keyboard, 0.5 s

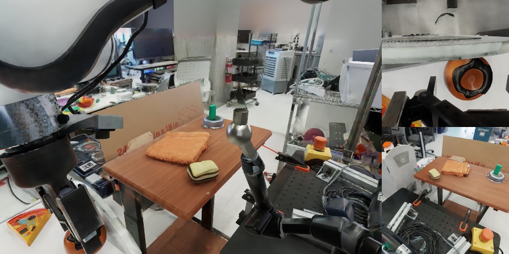R -166 290 240, 23 97 -8, 73 -23 -64, 87. Camera 392, 0 40 92, 100 0 0

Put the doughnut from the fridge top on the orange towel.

> x63
